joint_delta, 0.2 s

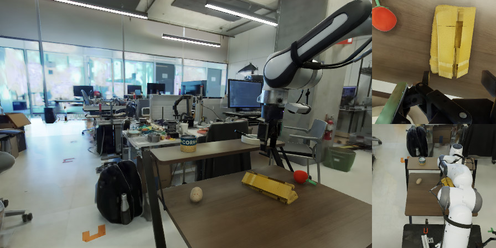R joints -11 55 11 -71 -9 125 -19, 748 -45 151, -1 3 -100, -32 95 3, 81. Camera 265 518 357, 90 -40 -17, -41 -91 3

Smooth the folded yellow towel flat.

R493490506493511493492508
